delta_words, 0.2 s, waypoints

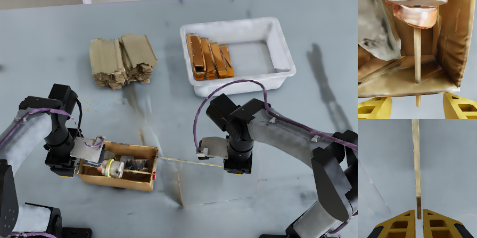R 144 983 460, -1 100 0, 15 0 99, 3. L -273 977 470, 8 100 -2, -14 0 -99, 45. Camera 1053, 0 85 52, 100 0 0

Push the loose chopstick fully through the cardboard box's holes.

R right 0 tipaway 0 close 3 L right 1 tipaway 0 open 1
